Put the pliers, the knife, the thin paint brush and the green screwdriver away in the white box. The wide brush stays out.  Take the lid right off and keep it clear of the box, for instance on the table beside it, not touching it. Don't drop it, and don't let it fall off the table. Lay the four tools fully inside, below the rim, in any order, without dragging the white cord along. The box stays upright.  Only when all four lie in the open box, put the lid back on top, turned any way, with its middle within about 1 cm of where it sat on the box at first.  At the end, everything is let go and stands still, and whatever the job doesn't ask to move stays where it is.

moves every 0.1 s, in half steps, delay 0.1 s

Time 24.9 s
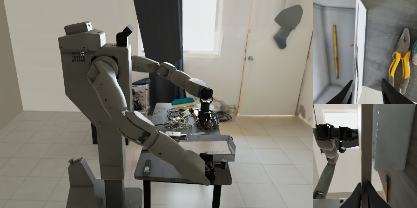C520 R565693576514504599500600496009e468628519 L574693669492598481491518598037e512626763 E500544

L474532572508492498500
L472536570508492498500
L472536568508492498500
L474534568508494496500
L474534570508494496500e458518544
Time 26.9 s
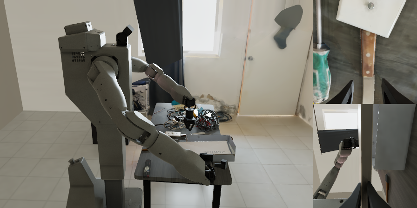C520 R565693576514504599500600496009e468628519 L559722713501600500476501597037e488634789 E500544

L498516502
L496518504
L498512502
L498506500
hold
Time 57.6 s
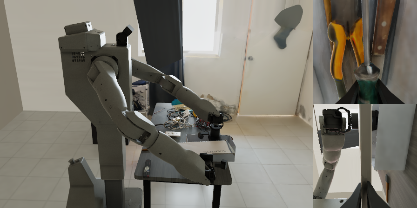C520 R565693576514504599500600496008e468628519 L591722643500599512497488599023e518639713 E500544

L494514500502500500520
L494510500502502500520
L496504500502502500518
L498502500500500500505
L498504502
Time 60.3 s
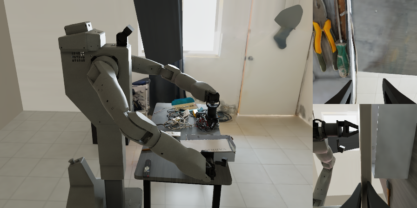C520 R568694585516505599499600495007e471630521 L587695664501600505497495600039e519626746 E500544

R514498536 L492478570494500500500
R508498530 L500486556
R512498538 L500490564496498500500
R520500548 L494486564494500502500
R516498540 L494488542
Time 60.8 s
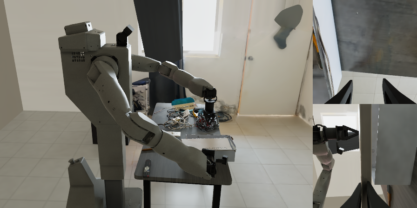C520 R571695592517506598498600495007e473632523 L585692678500600502499498600039e516623758 E500544

R516498552 L500494518
R520498558
R526496566502502498493 L498500496
R526496576 L498500494
R524498574 L498498494
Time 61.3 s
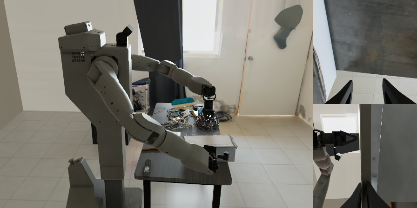C520 R576695605518505598499600495007e478635528 L585691682500600502497498600039e514622762 E500544

R522498566
R522498558500502498493
R522500554
R514498534
R510510526
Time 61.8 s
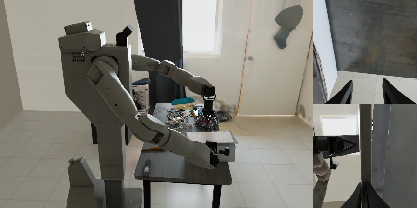C520 R580696618518505598499600496007e482638533 L585691682500600501498499600039e514622762 E500544

R510518520
R508518514
R500520512
R498522508
R500520506
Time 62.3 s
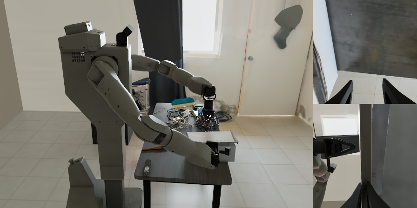C520 R582699620518504598500600496007e485640536 L585691681500600501498499600039e514622762 E500544

R500516504
R500514506
R500516506
R498518506
R498514506
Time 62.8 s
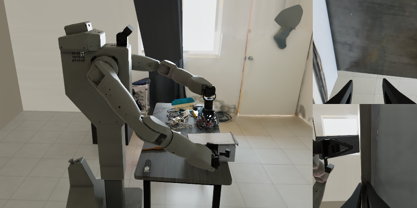C520 R582702620518502598500600498007e485642538 L585691681500600501498499600039e514622762 E500544

R498512506498498500519
R498510504498498500519
R498508504498500500515
R498506504
R496506504
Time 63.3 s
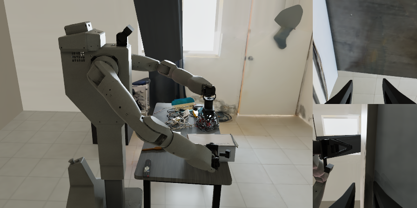C520 R582703620518503598500600497024e486642539 L585691681500600501498499600039e514622762 E500544

R498504502
hold
hold
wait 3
R494498474
R490494452
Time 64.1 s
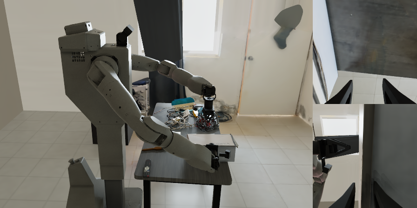C520 R582703620518503598500600497024e485642537 L585691681500600501498499600039e514622762 E500544

R492496452
R492476438
R488452426
R492462444
R504480468
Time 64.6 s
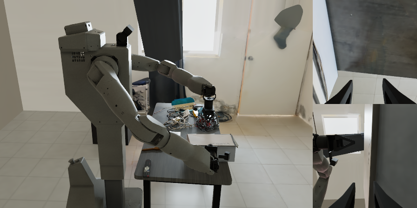C520 R579698606519503598500600497024e481638532 L585691681500600501498499600039e514622762 E500544

R502494498
R498496510
R500498506
hold
hold
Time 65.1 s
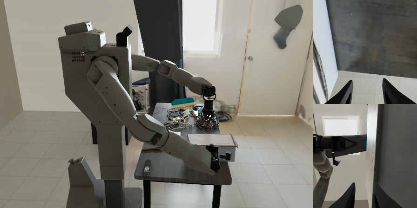C520 R579697605519504598500600496024e480637530 L585691681500600501498499600039e515622762 E500544

hold
hold
hold
hold
hold
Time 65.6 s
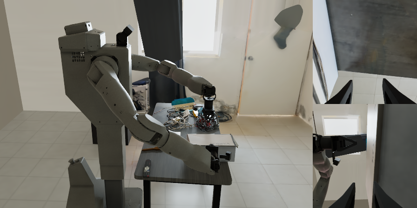C520 R579697605519504598500600496024e480637530 L585691681500600501498499600039e515622762 E500544

hold
hold
hold
hold
hold
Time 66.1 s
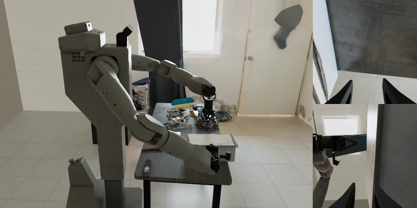C520 R579697605519504598500600496024e480637530 L585691681500600501498499600039e515622762 E500544

hold
hold
hold
hold
hold
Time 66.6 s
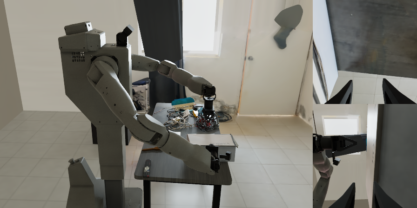C520 R579697605519504598500600496024e480637530 L585691681500600501498499600039e515622762 E500544

done
